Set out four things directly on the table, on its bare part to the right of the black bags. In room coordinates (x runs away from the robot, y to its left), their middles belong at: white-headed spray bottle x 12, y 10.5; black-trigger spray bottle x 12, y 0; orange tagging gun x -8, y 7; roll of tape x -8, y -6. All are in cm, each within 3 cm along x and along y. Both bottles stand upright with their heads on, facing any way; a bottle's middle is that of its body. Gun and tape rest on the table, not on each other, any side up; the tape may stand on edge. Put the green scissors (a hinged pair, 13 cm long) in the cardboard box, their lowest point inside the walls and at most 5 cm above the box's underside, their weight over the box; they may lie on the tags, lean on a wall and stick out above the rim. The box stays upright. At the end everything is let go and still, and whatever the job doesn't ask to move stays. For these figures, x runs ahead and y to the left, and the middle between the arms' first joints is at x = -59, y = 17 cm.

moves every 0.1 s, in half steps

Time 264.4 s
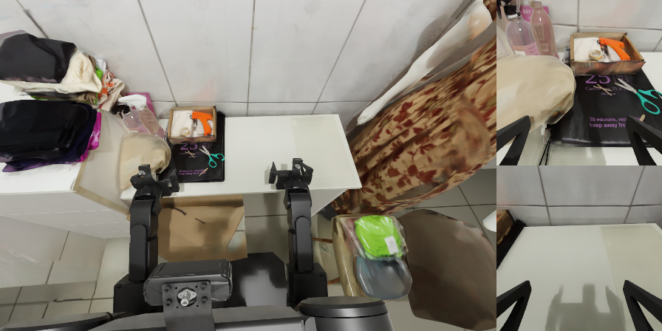C563 R540666339495534594600502504099e556678223 L425671333496540592600500505100e421679217

R514498497500498500500 L518486509496500500461
R530500494500498500500 L531472520492498500461
R561496491504496496500 L560442547492500500475
R579498486504496496500 L576424566490502497495
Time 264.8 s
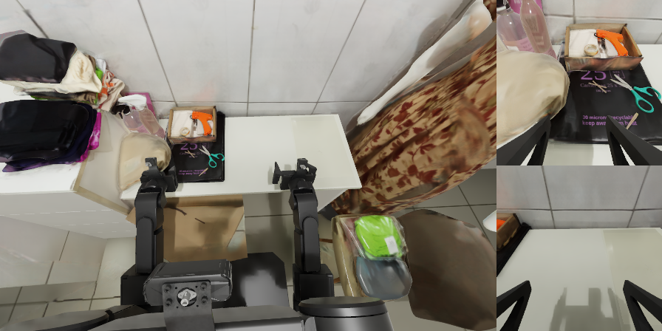C563 R543664339490531594599503510099e562677222 L431667337495550587600501505058e424679226

R601502480502494494500 L563438598488502495500
R609500478502492496500 L539464620484500497500
R621502479502494492500 L513502633480498499500e490458646
R619508480502494494500 L505518634480500499500e479448633
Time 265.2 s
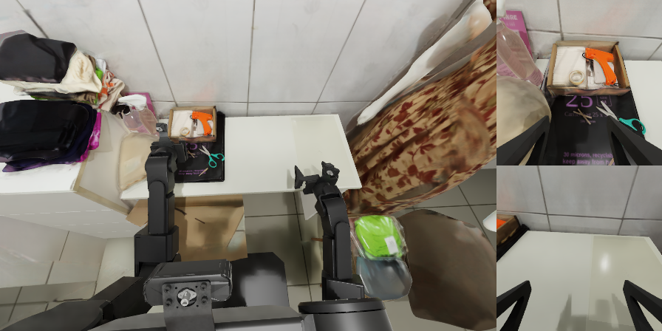C563 R560661335480525595598501520099e579670215 L438659359496557582600499506060e428674254

R603512484500496496500 L497538628478502501500
R597514485498498496500 L487546627476498501500
R571512488 L490560608478498499500
R559512491496500498500 L493572590482500497500
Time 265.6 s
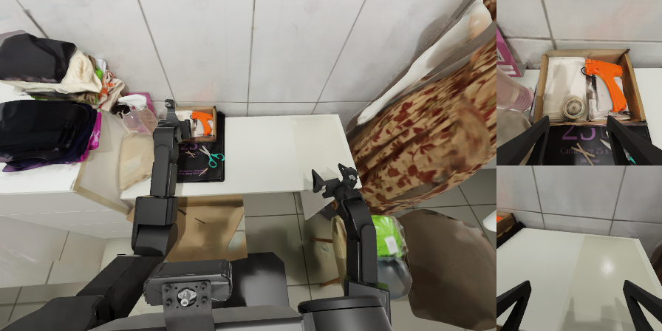C563 R573661332476524594597500524099e589663211 L437666382496565575600501504060e426663273

R532508496 L493574558484498499500
R526510497 L492570536484498499500e490472534
R516508497 L497536518492498498500e491484518
R514508497 L497510510
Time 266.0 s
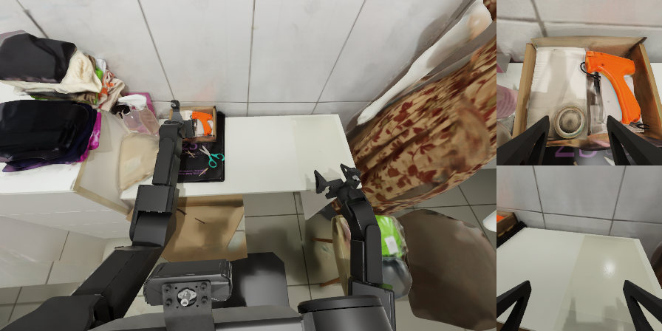C563 R575661332475524594597500526099e591661211 L437677388497571570600499505060e425659279

R514508499 L494498506
R514508499 L496494506
R512506499 L496494506
R508504498 L496494506
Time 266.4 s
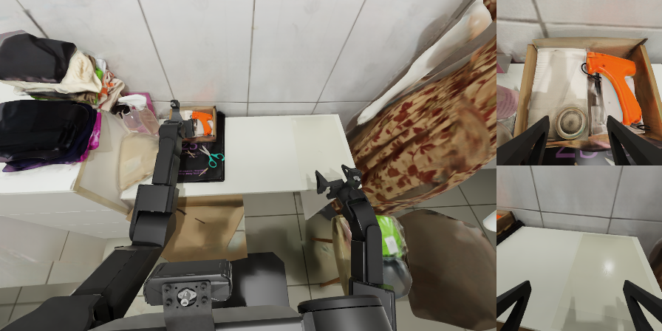C563 R576662332476525594597500524099e591661210 L437676388497571570600499505060e425659279

R504500500 L496496504
hold
hold
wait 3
L493512512
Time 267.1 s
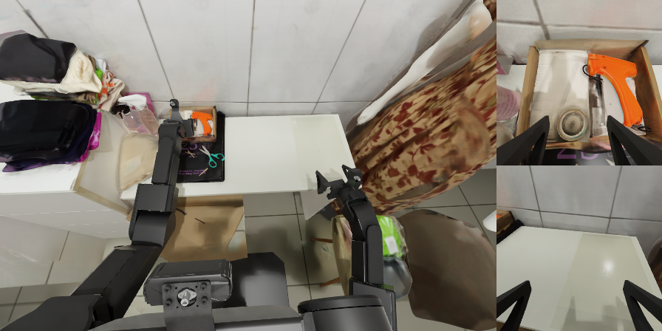C563 R577662332477525594597500524099e591661210 L437676389497571571600499505060e425658279

L485524521
L485544511
L490554495
L499554488
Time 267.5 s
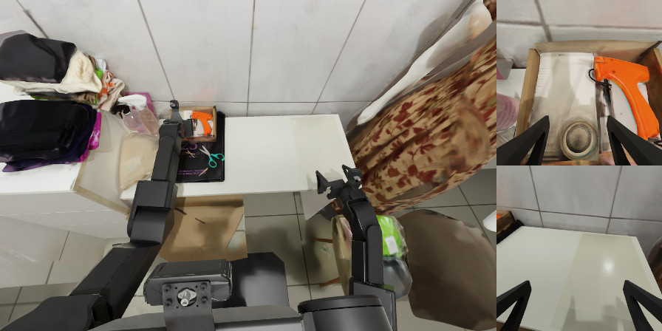C563 R577662332477525594597500524099e591661210 L434681392496569572600501505060e424657281

L501548486
L503538486
L503524488
L502514492
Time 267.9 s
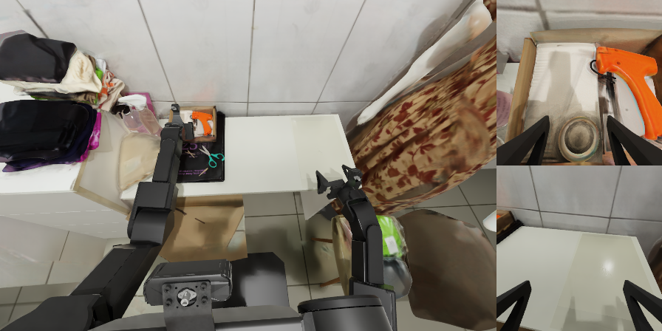C563 R577662332477525594597500524099e591661210 L434684391496570571600501505060e424658280

L502514492
L502514492
L502514492
L502512492
L504508494
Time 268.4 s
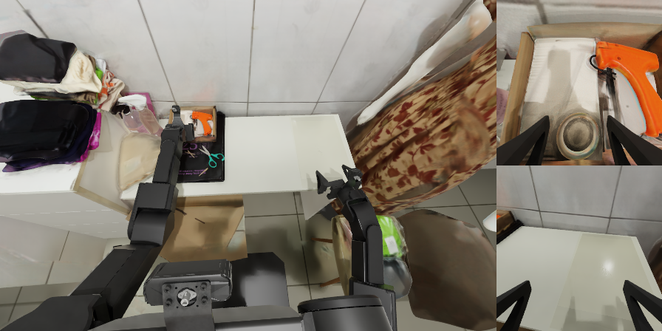C563 R577662332477525594597500524099e591661210 L435686390496571571600501505060e424658280

hold
hold
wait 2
L500498500500500500495
L500500500500500500495
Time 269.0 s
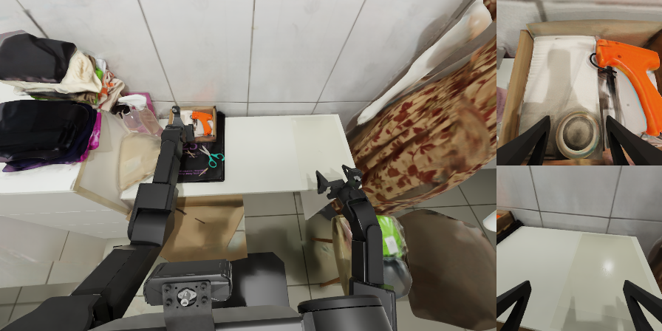C563 R577662332477525594597500524099e591661210 L435686390496571570600501505056e424658279

L500500500500500500490
L500500500500500500490
L500500500500500500490
L500500500500500500490
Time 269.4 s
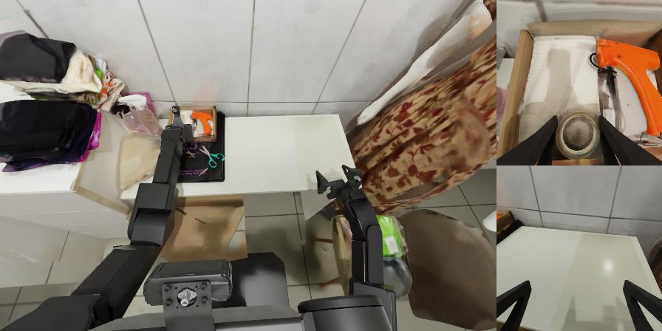C563 R577662332477525594597500524099e591661210 L435686390496571570600501505041e424658279

L498500500500500500490
L498500500500500500490
L500500500500500500495
L500500500500500500495
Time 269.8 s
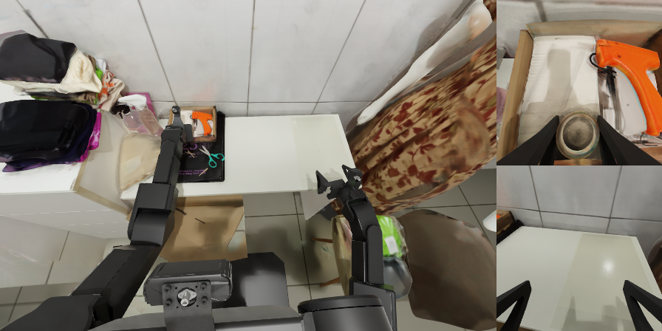C563 R577662332477525594597500524099e591661210 L435686390496571570600501505039e424658279

L502474508500500500495
L503450514500500500505
L532426510504510500500
L558404505510520501500
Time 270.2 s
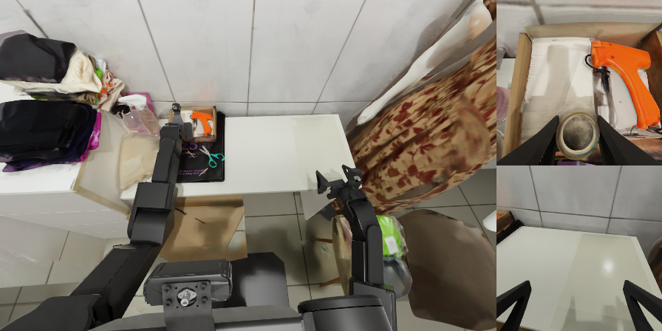C563 R577662332477525594597500524099e591661210 L437681389499573568600500502039e424658279

L593424481514534499500
L623460457514544499500
L632496435508546500500
L628510429504544500500e504526466
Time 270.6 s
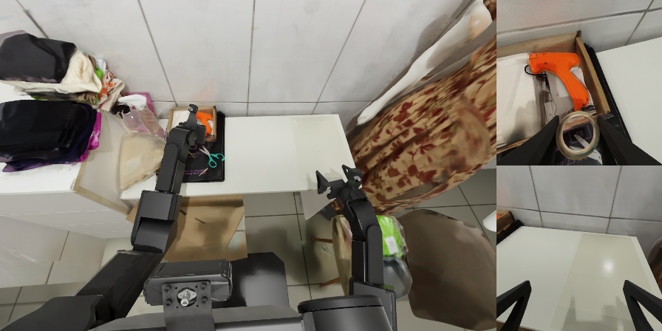C563 R577662332477525594597500524099e591661210 L459675381520569570596499473039e426662275

L627498441508542498500e501516480
L625490447510544503500
L621500451508540500500
L625514449506540498500
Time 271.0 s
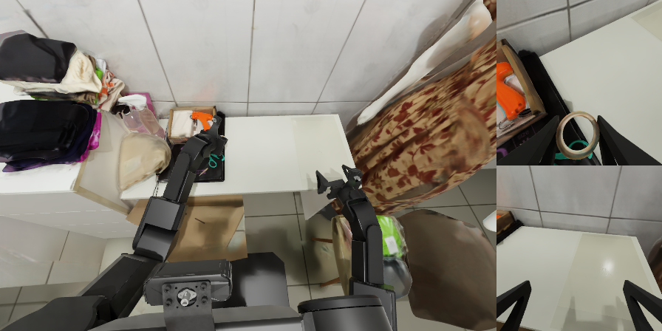C563 R577662332477525594597500524099e591661210 L482676370540565565585501447039e428664272

L637524449504540496500
L635528457504536496500
L630540459500534498500e529484524
L628544461500534500500e530478534
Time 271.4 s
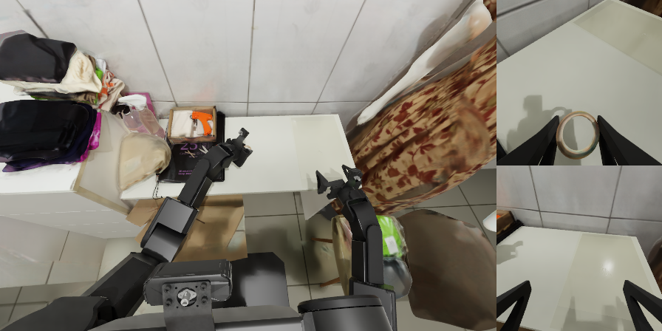C563 R577662332477525594597500524099e591661210 L508681361559561554569498427039e434664274

L626542465502536504500
L628528473504534500500
L619542476504530500500
L601566480502524504500
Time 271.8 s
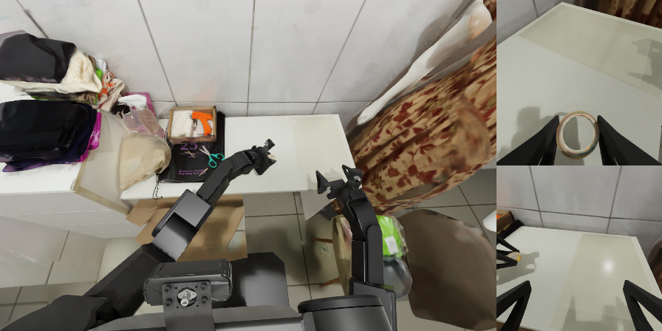C563 R577662332477525594597500524099e591661210 L533687355572556542551499414039e443659280

L559580491498514506500e540458542
Re498500500 L520554499498506508500e512466535
L504548506500502508500
L499536512
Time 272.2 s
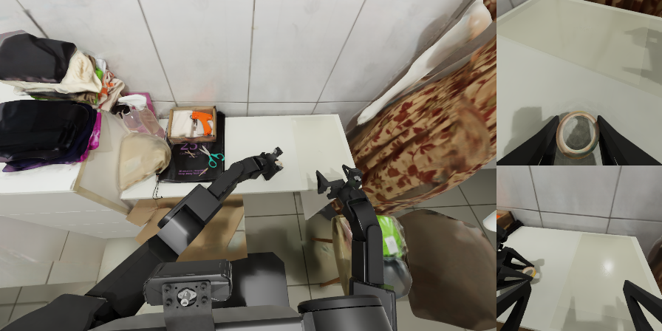C563 R577662332477525594597500524099e591661210 L539698353573557538547498412039e448654285

Re498500498 L495530510500500508500e507478520
L506516504
L506506504
L500504506
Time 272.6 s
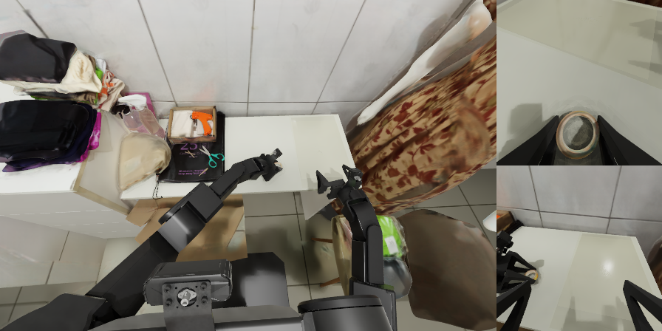C563 R577662332477525594597500524099e591661210 L540701354573558538547498412039e449652287

L498504504
L498504504
L498504504
L498504504
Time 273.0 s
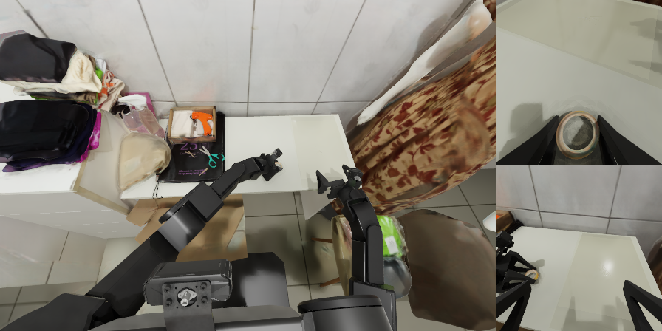C563 R577662332477525594597500524099e591661210 L540701354572558538547499412039e449651287

L498502502
L496502502
L498502500
L498502500500500500532
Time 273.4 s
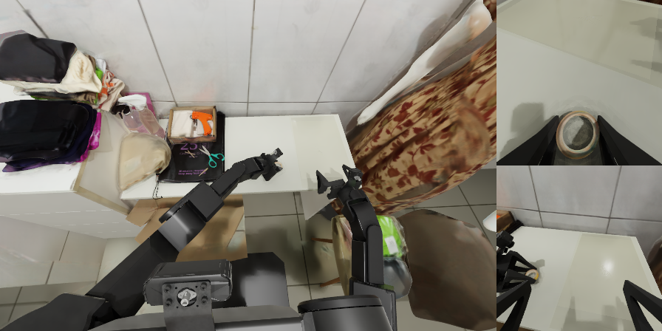C563 R577662332477525594597500524099e591661210 L540701354572558538547499412044e449651287

L498502500500500500532
L500498500500500500522
L504496500
L504494500
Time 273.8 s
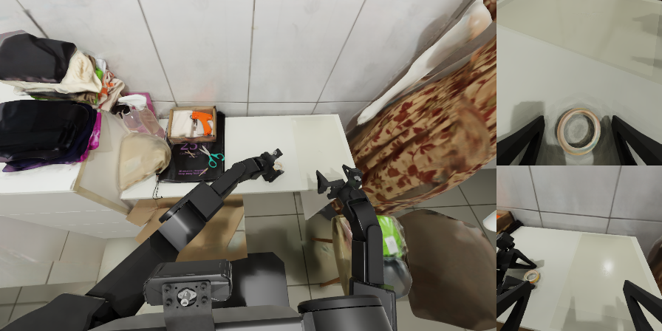C563 R577662332477525594597500524099e591661210 L539702354571559537547499412070e449651287

L502496500
L502496500
L494468498
L486438495
L461404510502490496500
L433400518498480498500
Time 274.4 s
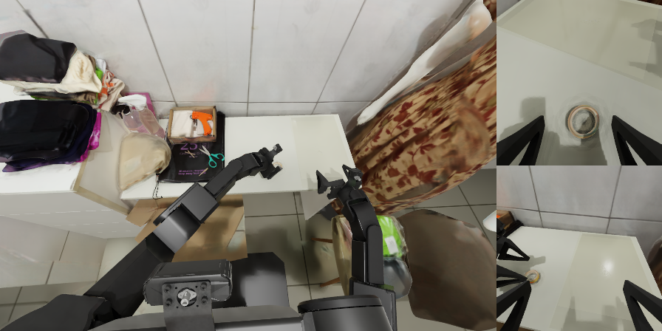C563 R577662332477525594597500524099e591661210 L534692354566564539550501413070e443653286

L404418537496468502500
L387438550496460504500e438506493
L381456552492458506500e442498499
L373464553491460512500
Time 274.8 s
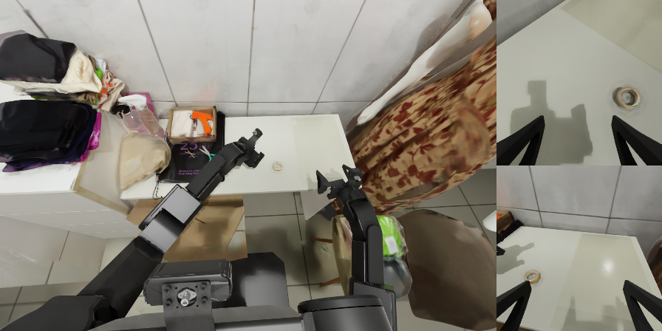C563 R577662332477525594597500524099e591661210 L511684363549571550572500431070e433655284

L381456558492458508500
L382444564492458506500
L380450568492456506500
L378460571490454505500
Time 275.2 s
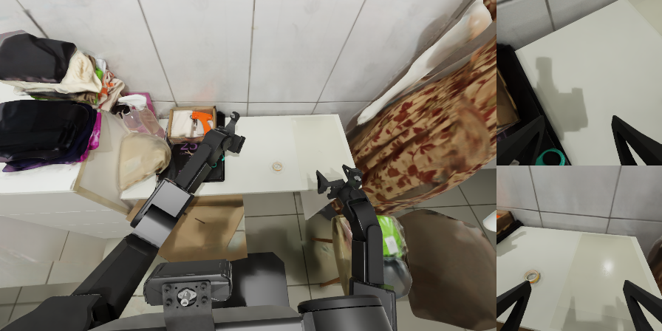C563 R577662332477525594597500524099e591661210 L489676374528578556589500455070e428652287

L388474570486454505500
L390486572482454507500
L400496571480454505500
L406502571480452503500
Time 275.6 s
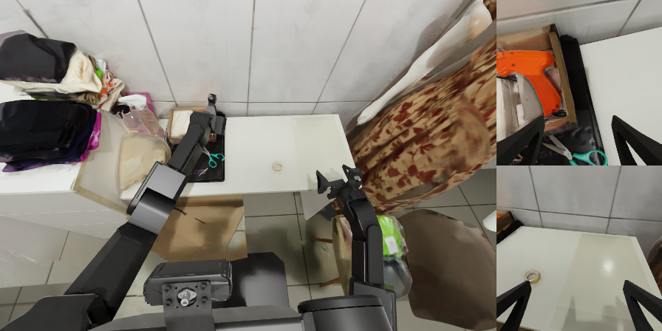C563 R577662332477525594597500524099e591661210 L467673388507585553599501486070e427642295

L421518562478456499500
L423534556478460499500
L440552529484474497500
L460566502486488497500
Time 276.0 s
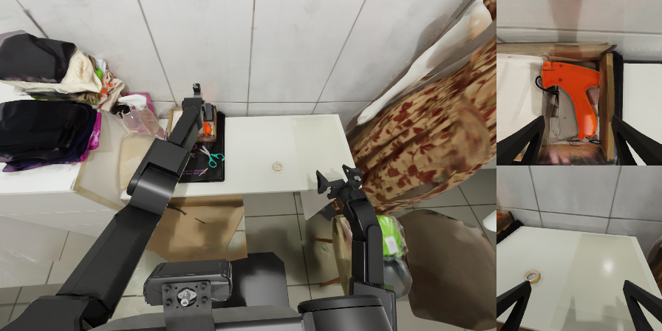C563 R577662332477525594597500524099e591661210 L454676399495588547600502507070e432629303

L487554487490496497500
L495532488492496498500
L508508496
L510504499
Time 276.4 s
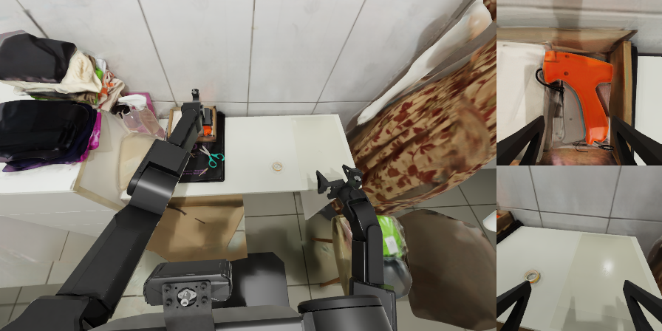C563 R577662332477525594597500524099e591661210 L452681398494590544600503509070e432629303

L510502499
L508502496
L506504498
L504502498
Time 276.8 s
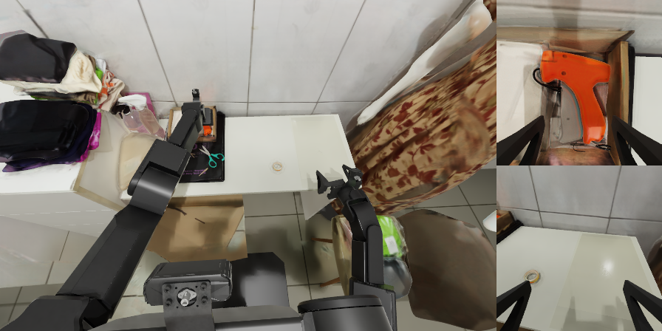C563 R577662332477525594597500524099e591661210 L453681397495590544600501509070e432629303

L504502498
hold
hold
L502516492
L505530486
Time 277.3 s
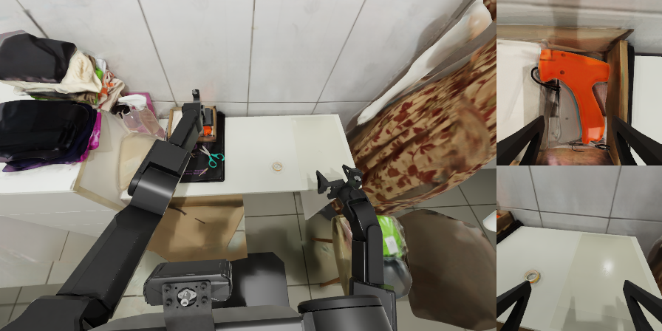C563 R577662332477525594597500524099e591661210 L453683397495590544600501509070e432630303

L507544482
L509546482
L509534488
L505530490
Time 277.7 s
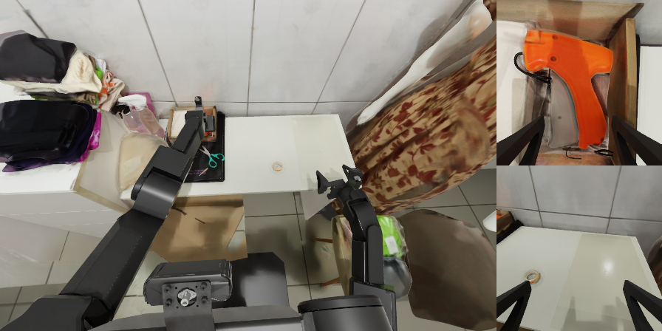C563 R577662332477525594597500524099e591661210 L454688395495589545600501509070e433633301

L503524490
L503520488
L505516490
L504514492
L504514492
L504514492
L504514492
L504512492
L504512492
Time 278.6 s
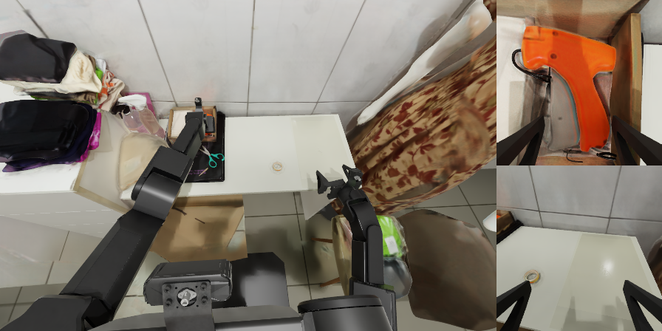C563 R577662332477525594597500524099e591661210 L454690395495589545600501509070e433634301

L504512494498500500460
L504512492498500500460
L500508496498500500460
L498508496498500500460
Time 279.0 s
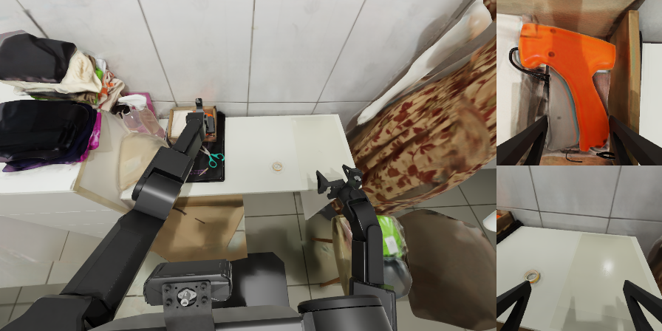C563 R577662332477525594597500524099e591661210 L455690395495589545600501509063e433634301

L498508494498500500460
L488490499
L478470505
L477430511
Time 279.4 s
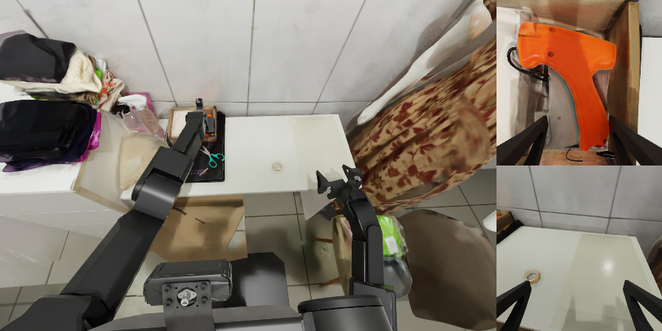C563 R577662332477525594597500524099e591661210 L455690392496592540600500509063e432634300

L481390521504502500490
L512384497512520503490
L544396462516536503490
L572430432518548501490
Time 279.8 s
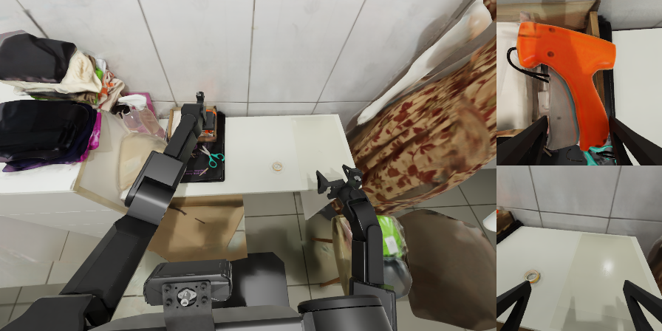C563 R577662332477525594597500524099e591661210 L461677385505592538600498493063e427640296

L581464412514550501490
L579476416514544501490
L578478424514542501490e474528471
L582492424512542501490e479520479
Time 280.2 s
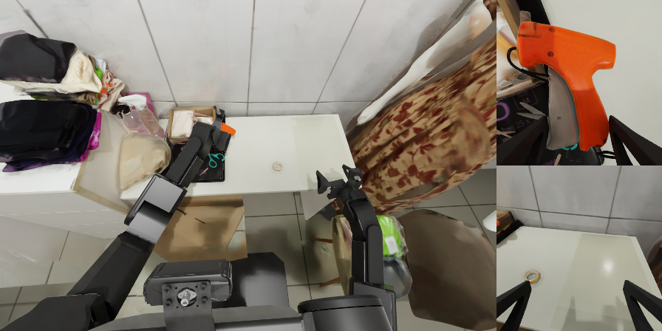C563 R577662332477525594597500524099e591661210 L478679367518591537593497463063e424651287

L574506424512542505490
L576522420508540502490
L581526418506540502490
L574538436506532500490
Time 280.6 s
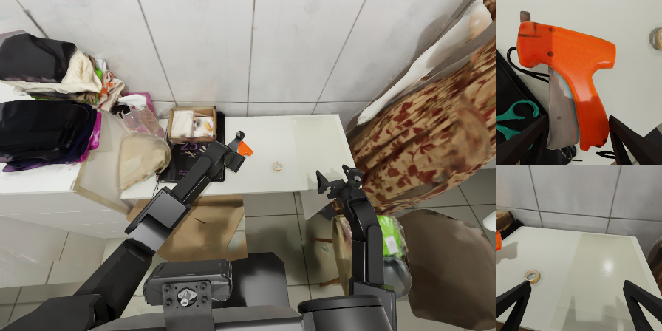C563 R577662332477525594597500524099e591661210 L493687350526591532580499440063e424657281

L565550451508524498490
L544556472504514500490e510504497
L523556487502506504490e506498504
L502538504504500506490
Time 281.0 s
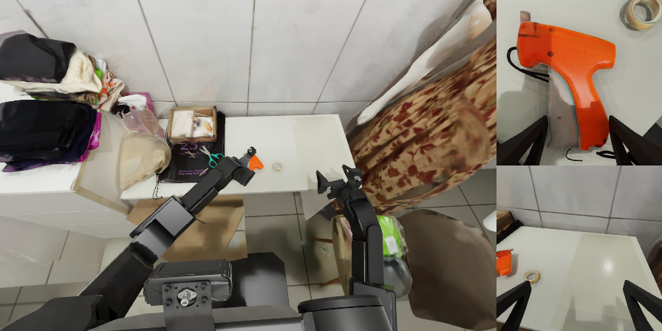C563 R577662332477525594597500524099e591661210 L502699343530590530575497433063e427660278

L497518510504500504490
L501500510
L500498508
L493496510
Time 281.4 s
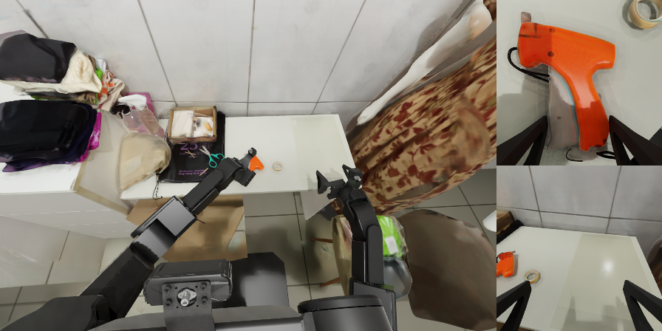C563 R577662332477525594597500524099e591661210 L503700343531590530575497433063e427660278

L493496510
L493496510
L491496510
L492498508
L494498506
L496498506
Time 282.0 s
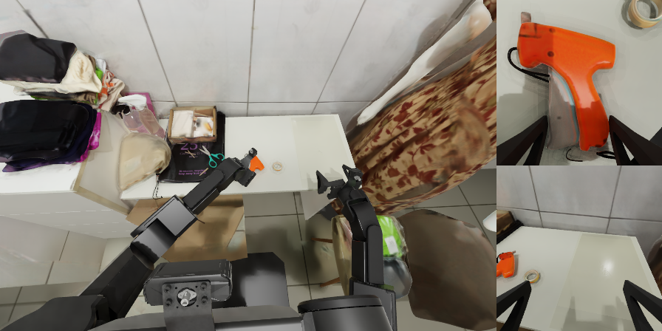C563 R577662332477525594597500524099e591661210 L503700343530590531574498433063e427659279

L496498506
L496496504
L498496504
L498498504
L498498502
L498498502
L498496502
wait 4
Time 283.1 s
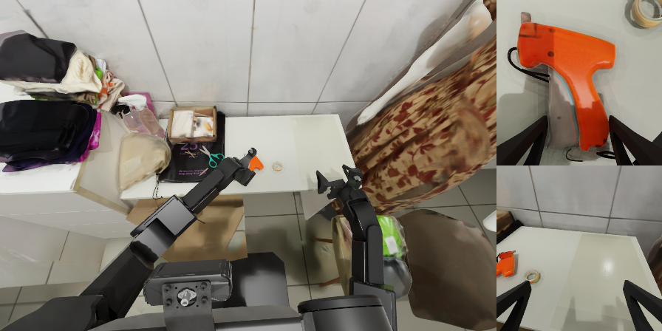C563 R577662332477525594597500524099e591661210 L502700344530590531574499433063e427659279

L502498500502500500514
L502498500502500500509
L502498498500500498508
L504498498
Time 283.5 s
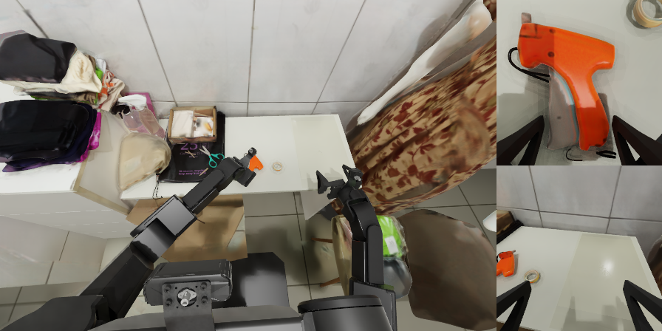C563 R577662332477525594597500524099e591661210 L502700344529590532574500433071e427659279

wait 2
L498472502
L496442508
L463432524502476500500
L430436538502452500500
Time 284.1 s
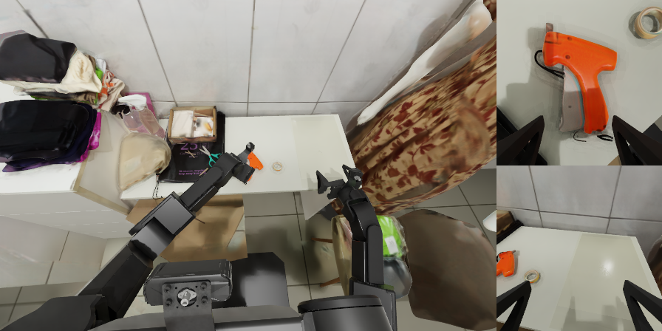C563 R577662332477525594597500524099e591661210 L498692346524591534581500442071e426658280

L404470537500438500500
L396498532496434498500
L401516523492436498500e487506489
L401524519492436500500e488502495
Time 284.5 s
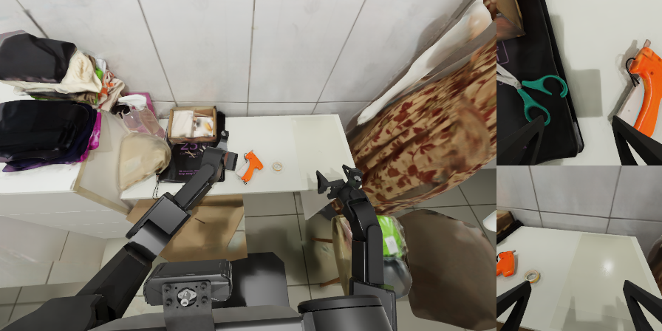C563 R577662332477525594597500524099e591661210 L478689353507591540599499484071e424659278

L415520519494450502500
L435516516494462502500
L463510510496480502500
L488506505498494500500
